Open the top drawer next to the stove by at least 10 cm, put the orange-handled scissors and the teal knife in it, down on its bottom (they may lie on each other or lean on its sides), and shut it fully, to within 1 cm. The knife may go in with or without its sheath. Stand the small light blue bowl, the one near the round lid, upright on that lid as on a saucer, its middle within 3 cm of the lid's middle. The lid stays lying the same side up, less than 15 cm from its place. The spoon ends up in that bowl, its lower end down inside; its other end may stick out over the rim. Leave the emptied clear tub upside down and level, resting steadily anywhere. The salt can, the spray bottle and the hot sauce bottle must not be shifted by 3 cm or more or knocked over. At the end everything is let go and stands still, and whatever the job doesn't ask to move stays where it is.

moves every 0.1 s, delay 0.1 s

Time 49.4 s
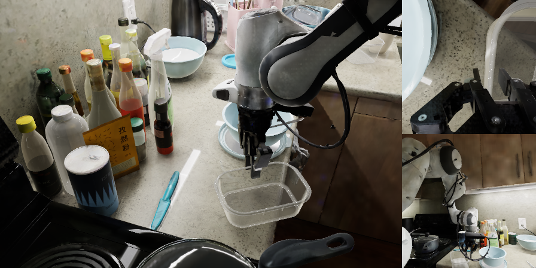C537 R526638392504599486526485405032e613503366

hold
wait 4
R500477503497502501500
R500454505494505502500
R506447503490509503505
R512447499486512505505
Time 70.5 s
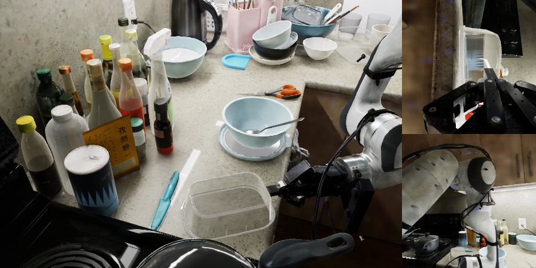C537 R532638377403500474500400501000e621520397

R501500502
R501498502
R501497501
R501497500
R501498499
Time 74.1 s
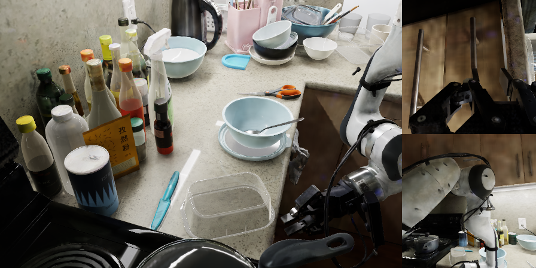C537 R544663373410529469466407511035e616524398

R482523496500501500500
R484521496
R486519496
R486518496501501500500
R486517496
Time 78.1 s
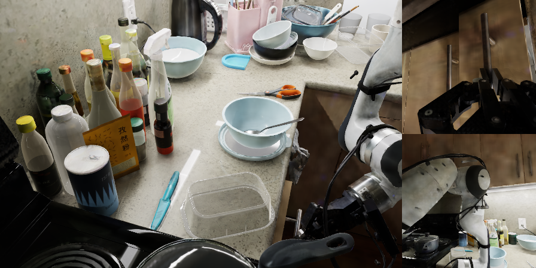C537 R551670365418548467445419520013e614521393

R575500475491501466490
R575500474492501467490
R574500475492501469490
R562500479494500476490
R559500480495499481490
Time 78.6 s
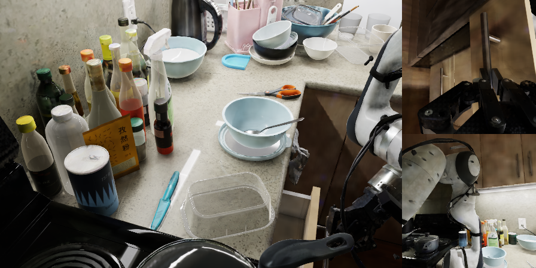C537 R568670359436568464423442528012e616510384

R555500481495499484490
R553500482495499486490
R546500484496499487490
R544500485496499489490
R542500485497499490490
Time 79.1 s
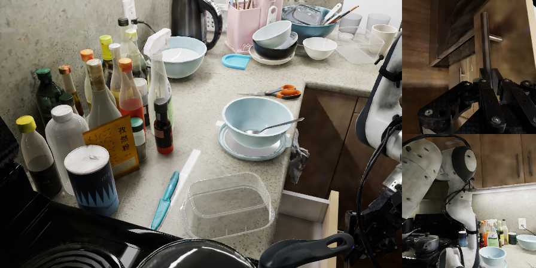C537 R577670356443573463418451530012e618507381

R540500486497499490490
R539500486497499491490
R538500486497499491490
R538500487497499492490
R538500487497498492490
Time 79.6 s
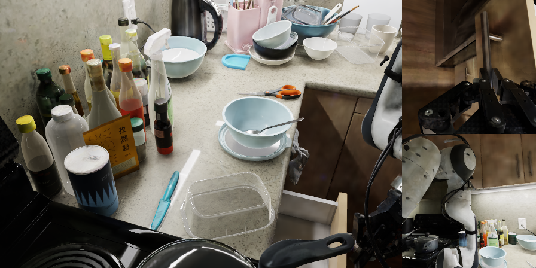C537 R582670354445575462417454530012e618506380

R536500487497498492490
R533500488497498493490
R531500489497498493490
R529500490497498493490
R528500490497498493490
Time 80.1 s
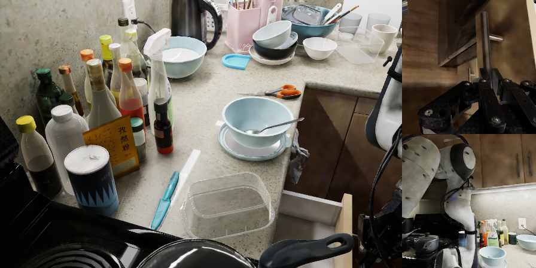C537 R584670354446575462416455530012e619506380

R528500490497498493490
R528500490497498493490
R528500490497498493490
R528500490497498493490
R522500492497498493514
R515500495497498493505
R508500497497498493522
R498499501498499495515
R507482509503493497516
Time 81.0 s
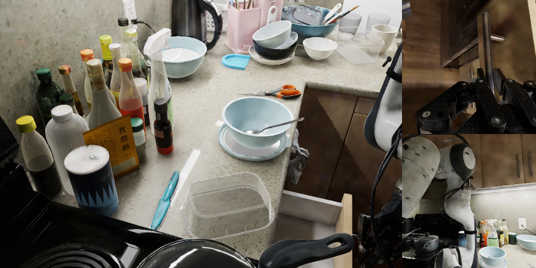C537 R584670353447576461415457531024e619505379

R518465517508488500507
R520451533512485502500
R520441547515484504500
R517439561517485505500
R514441567517485505500
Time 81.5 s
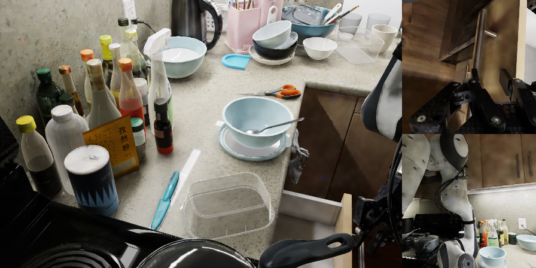C537 R585661361452578459413452510035e626498373

R511449563515487504500
R510457556513489503500
R510464547511490503500
R510475531507493501500
R508477531506493501500
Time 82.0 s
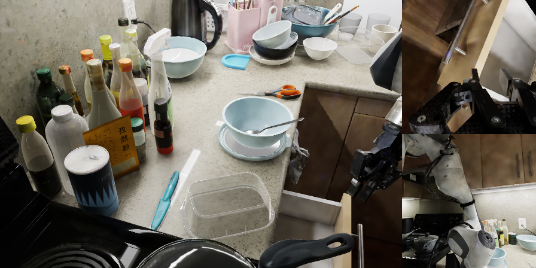C537 R585646383453582466417446485035e640489362

R506478533505491501500
R504476539506490501500
R501475544506489501500
R501476546507489500500
R500477544506488500500
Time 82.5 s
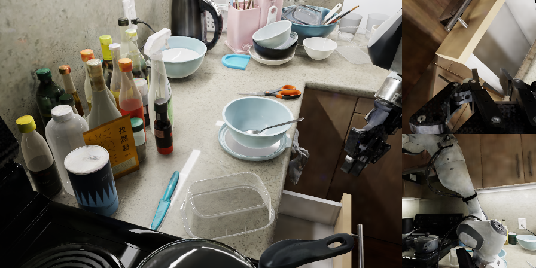C537 R583640397456584468421447468035e643487361

R500480544506488499500
R499483545506487498500
R499487544506487497500
R498491545505486496500
R498494547505486495500
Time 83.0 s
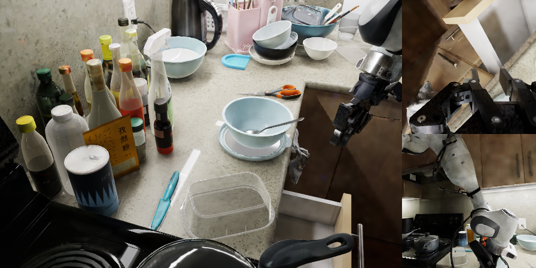C537 R579632413461587471429451449035e643488363

R498497547505486494500
R498497548505486494506
R497497549505486494506
R498497548505486494500
R497497550505486493500
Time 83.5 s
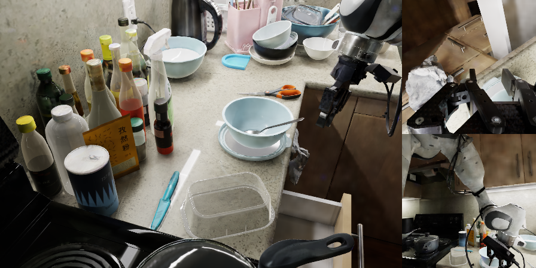C537 R574629429470592473440460431041e640491370

R498497551506485493500
R498497550506485493500
R498496551506485493500
R497496551506484493500
R498496551506484494500
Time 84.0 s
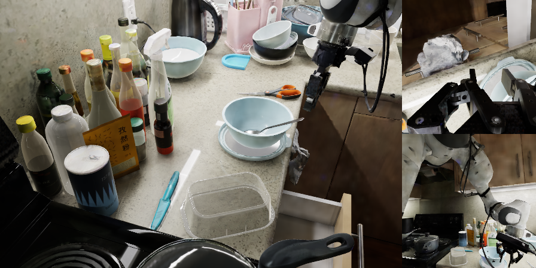C537 R569627445480595477452470418041e635496378

R498496552507483494500
R499496553507483493500
R499496552507483493500
R498498553507483493505
R498500555507483493505
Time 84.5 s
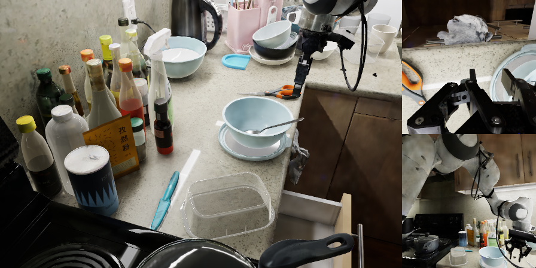C537 R563625461487598483468480407041e630503385

R499501554507484493500
R498507554507485493500
R497513554507485493500
R497516552507486494500
R501513541505489494500
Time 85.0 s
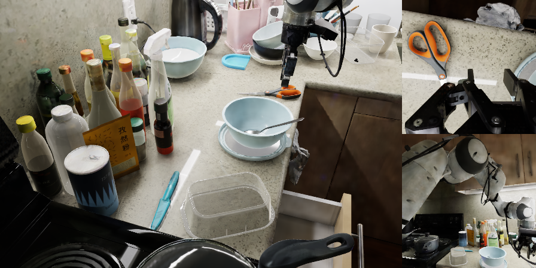C537 R558626477493599491486490401046e624511392

R503513536505491494500
R505510533504492495500
R506508531504493495500
R508507529504494495500
R509506526504495495500
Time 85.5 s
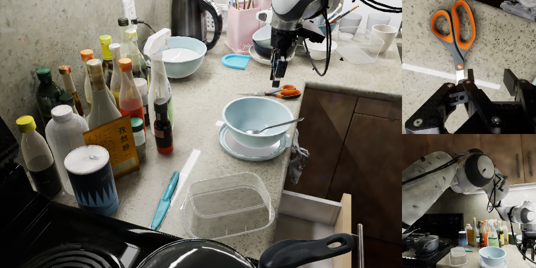C537 R553632486495600495497495400046e620520398

R510505523503496495500
R511504522503496495500
R512503521503496495500
R513502520502497495500
R513502520502497495500
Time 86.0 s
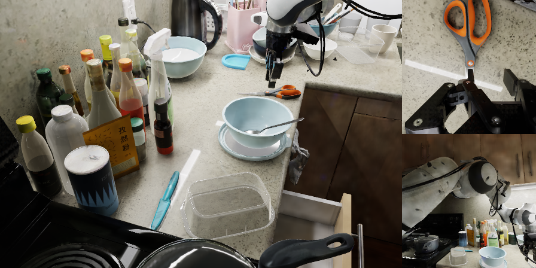C537 R551635490496600497501498400046e618525400

R514501518502498495500
R515500516502498495500
R516498513502499495500
R517497512501499496500
R517496511501499496500
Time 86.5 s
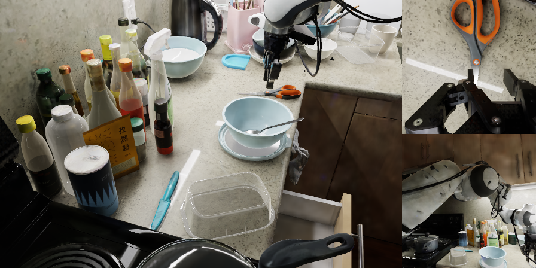C537 R550636492496600498503498400046e617528401

R517496511501500496500
R515497509501500496500
R510499506
R505500503
hold
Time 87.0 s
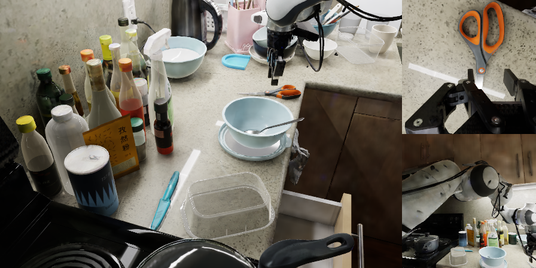C537 R554635495500600499504499400046e618528401

hold
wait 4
R499510499
R499518500
R499524500
R498523502
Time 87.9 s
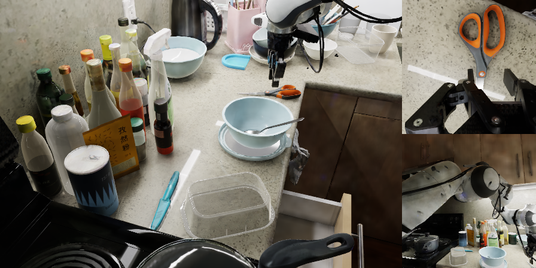C537 R555637494501600499504499400046e617529402

R496520504
R495516505502500502500
R495513505502500503500
R495510505502500503500
R495510504502500503500
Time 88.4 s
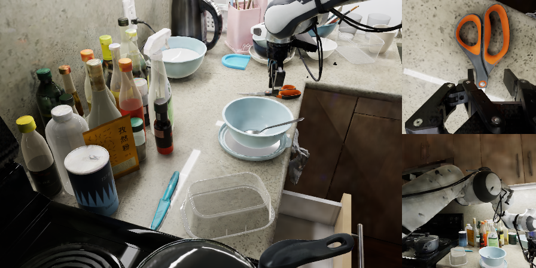C537 R556644494502600497504497400046e616533403

R495510504502500502500
R494510504502500502500
R494508504502500502500
R494505504502500503500
R494503504502500503500
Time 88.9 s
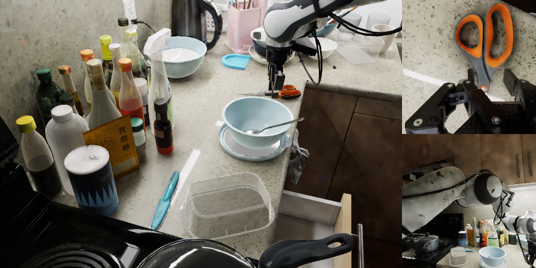C537 R556647494502600497504497400046e616534404

R494502504502500503500
R494501504502500502460
R495501504502500502460
R496502502502500502460
R497502501501500502466
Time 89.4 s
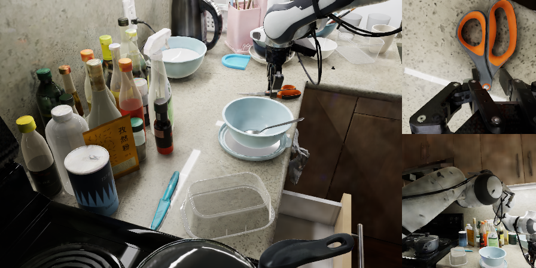C537 R555647495501600499504498400030e616535404

R499501500501500501475
R500502499500500500476
R501502498500500500476
R501502498500500500476
R501502498
R501502498
R501501498
R501501498
R501501498
R501501498
R501501498
R501501498
R501501498
R501501498
R501501498
R501501498
R501479497
R501457496500502500490
R504436490500505500490
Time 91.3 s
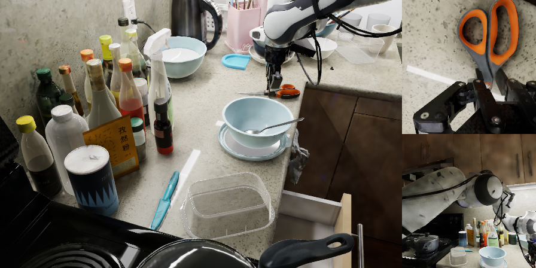C537 R554646496500600500504500400025e616534404

R508419482499508499490
R511433479497508498490
R514438468497511498490
R514446461497513498490
R514457450497517498490
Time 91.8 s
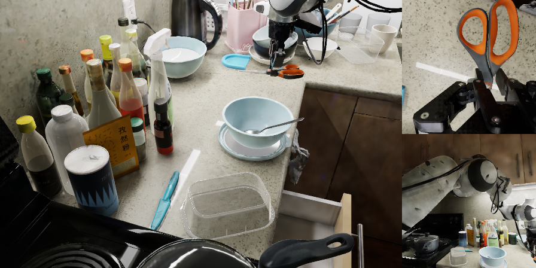C537 R554626495498600502496502400025e619523399

R513464442497519498490
R513472446497517498490
R512480445498518498490
R511485446499519499490
R510488446499519500490
